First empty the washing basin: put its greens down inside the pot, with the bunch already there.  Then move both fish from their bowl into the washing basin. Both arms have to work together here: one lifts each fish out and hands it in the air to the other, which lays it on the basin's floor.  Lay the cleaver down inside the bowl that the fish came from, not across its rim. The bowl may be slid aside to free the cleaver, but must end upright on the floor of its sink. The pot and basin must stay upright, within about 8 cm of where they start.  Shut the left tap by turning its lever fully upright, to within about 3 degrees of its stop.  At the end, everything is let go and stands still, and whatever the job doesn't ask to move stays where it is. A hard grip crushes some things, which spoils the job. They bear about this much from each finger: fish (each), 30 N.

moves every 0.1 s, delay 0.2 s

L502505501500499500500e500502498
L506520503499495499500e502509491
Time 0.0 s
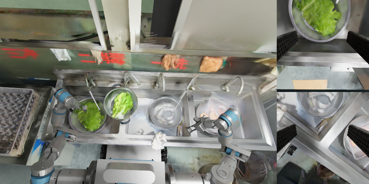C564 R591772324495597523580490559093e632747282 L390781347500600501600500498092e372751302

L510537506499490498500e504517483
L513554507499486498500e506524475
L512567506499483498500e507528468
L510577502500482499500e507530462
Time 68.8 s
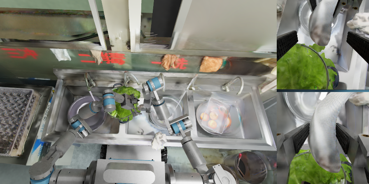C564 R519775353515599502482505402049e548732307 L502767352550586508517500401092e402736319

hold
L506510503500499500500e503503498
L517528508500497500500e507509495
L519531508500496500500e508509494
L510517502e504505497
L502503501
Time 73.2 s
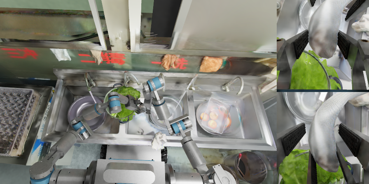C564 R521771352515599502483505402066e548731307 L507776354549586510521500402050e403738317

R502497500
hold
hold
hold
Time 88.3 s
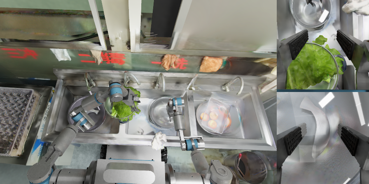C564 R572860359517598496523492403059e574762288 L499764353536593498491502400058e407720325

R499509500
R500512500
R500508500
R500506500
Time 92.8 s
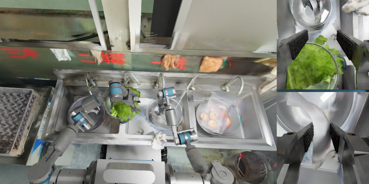C564 R545821359514599496522493403030e560752297 L499764353536593498491502400058e407720325

hold
R488485502501501502500e496495504
R459449503502502506500e486480515
R432411499503503510500e475462524
R425392489503501510500e469451526
R439402480502499507500e471453520
R463435482502499503500e480467511
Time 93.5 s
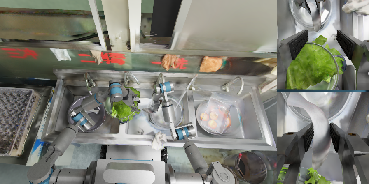C564 R522790357502600498518498402030e554742302 L499764353536593498491502400058e407720325

R486474492e492487504
R497495498
hold
hold
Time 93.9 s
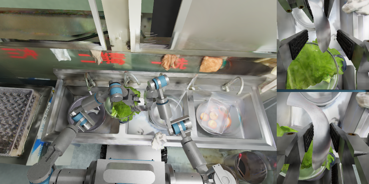C564 R512773353499600500519501402030e548732306 L499764353536593498491502400058e407720325

hold
L503511500500498500500e501507498
L510531499500494500500e503520492
L512535497500494500500e504523491
L506519498e503512495
L501504500
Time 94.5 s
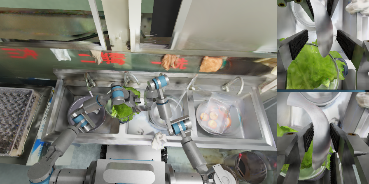C564 R512773353499600500519501402030e548732306 L501773353536593501498502400058e407724324

hold
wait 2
L500500500500500500494
L500500500500500500494
L500500500500500500489
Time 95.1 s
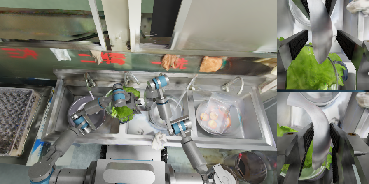C564 R512773353499600500519501402030e548732306 L501775352536593501498501400056e407727322

L500500500500500500489
L500500500500500500489
L500500500500500500489
L500500500500500500489
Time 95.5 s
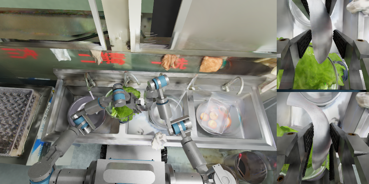C564 R512773353499600500519501402030e548732306 L501775352536593501498501400041e407727322

L500500500500500500489
L500500500500500500489
L500500500500500500489
L500500500500500500494
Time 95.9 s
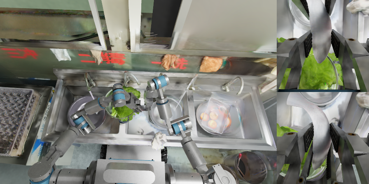C564 R512773353499600501519501402030e548732306 L501775352536593501498502400031e407727322

L500500500500500500494
L500500500500500500494
L500500500500500500504
hold
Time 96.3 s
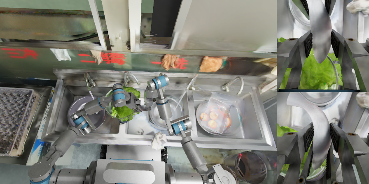C564 R512773353499600501519501402030e548732306 L501775352536593501498502400031e407727322

hold
R500500500500500500519
R500500500500500500519
R500500500500500500514
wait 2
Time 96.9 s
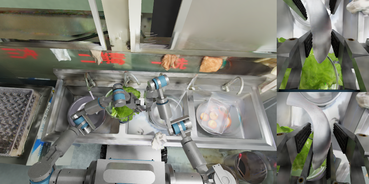C564 R512773353499600501519501402047e548732307 L501775352536593501498502400031e407727322

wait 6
R506492501e503496504
R516476502499500500500e507488511
R519472502e508485512
R510485502e504492506
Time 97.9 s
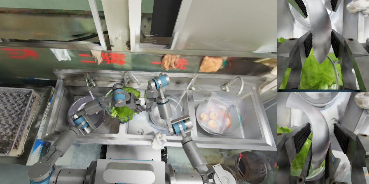C564 R515769353499600499520499402047e549731308 L502775352536593501497502400030e407727322

R502497501
hold
hold
hold
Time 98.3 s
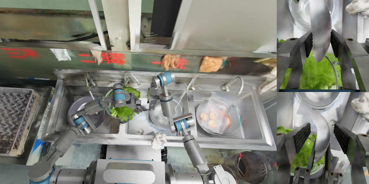C564 R517765353499600500519500402047e550728310 L502774352537593501497502400030e406727322

L494502499498500500500e496502500
L478506499495501499500e484508498
L455510498492503497500e468516495
L437512497490504495500e453522490
L424510493489505493500e444524484
L416505491492506491500e440522479
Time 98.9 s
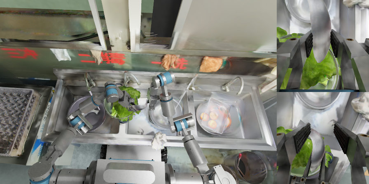C564 R517765353499600500519500402047e550728310 L485777352540591490493492401029e394732320

L412500489495506489500e437519473
L413496485498507490504e440515470
L419493483500506491504e447509469
L431491484502505492500e455505471
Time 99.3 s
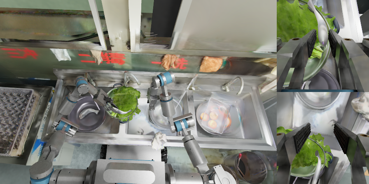C564 R517765353499600500519500402047e550728310 L448777348551583478480486403024e371739311

L450491486503504495504e467501478
L500500500500500500500
L500500500500500500504
L491497497501502499504
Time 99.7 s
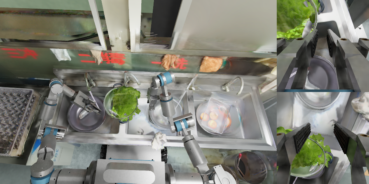C564 R517765353499600500519500402047e550728310 L430775344555580477475489404016e356741303

L492499499
L501500499500500499505
hold
hold
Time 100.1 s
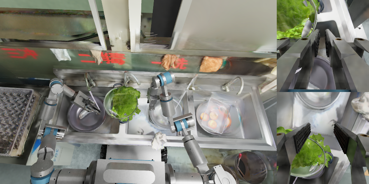C564 R517765353499600500519500402047e550728310 L428774344555580477474490404010e356741303

hold
hold
R498502500500500501500e501502499
R491507503501503502500e501505498
R481514507502506504500e501509496
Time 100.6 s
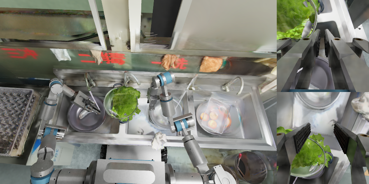C564 R517765353499600499519500402047e550729309 L428774344556580477474490404008e356741303

R471520508503507507500e501514493
R463524507503509509500e501518491
R456526504502512511500e501519489
R450526501500513514500e502521488
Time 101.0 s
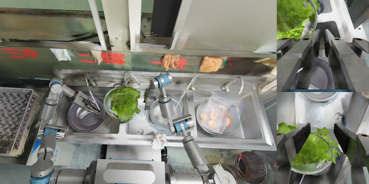C564 R506773357490599504506505400047e551733307 L428774344556580477474490404008e356741303

R445525497499514515500e502521487
R444523493497515515500e502520486
R445519488495514516500e501519486
R448515486493513515500e501517486
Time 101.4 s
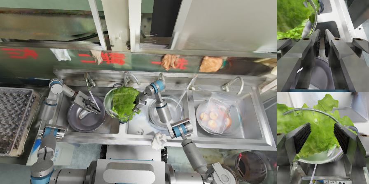C564 R483783357470595508483503402047e551741302 L428774344556580477474490404008e356741303

R454511486492512514500e501514488
R462507487493511512500e502513489
R472505488495508508500e501510492
R484502493497504505500e500505495
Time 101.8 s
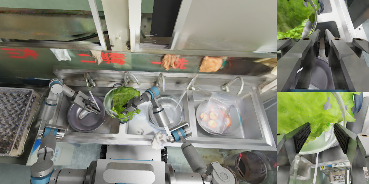C564 R463788352452588506465487407047e551747298 L428774344556580477474490404008e356741303

R494500498e500502498
hold
hold
hold
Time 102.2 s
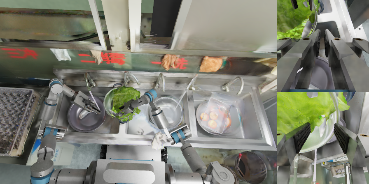C564 R459789350449586506462484409047e552750295 L428774344556580477474490404008e356741303

hold
R499506500500500500495
R497512500500500500495
R497513501500500500489
R496512500500500500489
R496511499500500500489
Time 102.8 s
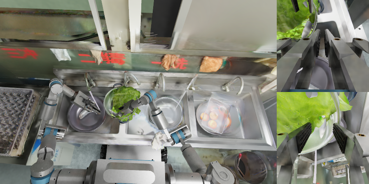C564 R458792350448585506462483409040e552750295 L428774344556580477474490404008e356741303

R497510499500500500493
R498508500
R497508499
R497507499
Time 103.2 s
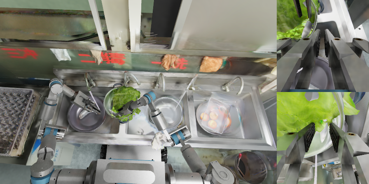C564 R457796351448585506462483409028e552752293 L428774344556580477474490404008e356741303

R498507499
R498506500
R498505499
R499503499
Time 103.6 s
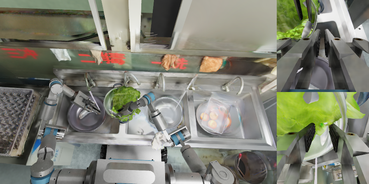C564 R457799351448585506462483409028e552752293 L428774344556580477474490404008e356741303

R499503499
R498504499
R498504499
R498503500
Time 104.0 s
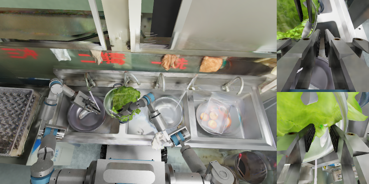C564 R456801350448585506462483409028e551753292 L428774344556580477474490404008e356741303

R499503500
R499503499
R499503499
R499502500
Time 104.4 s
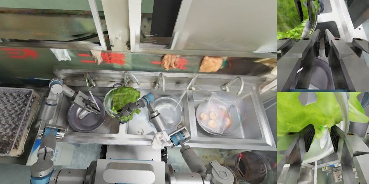C564 R456802350448585506462483409028e551753292 L428774344556580477474490404008e356741303

R499502500
R499502500
R499502500
R500502500
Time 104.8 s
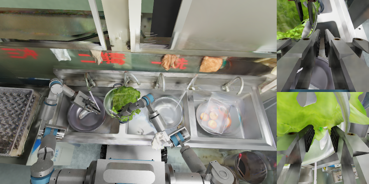C564 R455803350448585506462483409028e551753291 L428774344556580477474490404008e356741303

R500502500
R499502500
R499503499
R499503500
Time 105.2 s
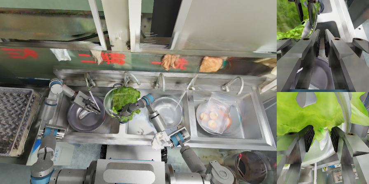C564 R455804350448585506462483409028e551753291 L428774344556580477474490404008e356741303

R499503500
hold
hold
hold
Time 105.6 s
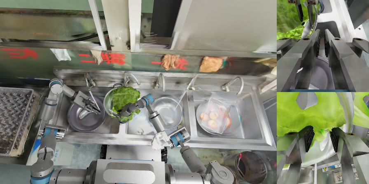C564 R455805350448585507461484409028e551754291 L428774344556580477474490404008e356741303

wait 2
R500500499500500500495
R500500499500500500495
R500500500500500500489
R500500500500500500489
R500500500500500500489
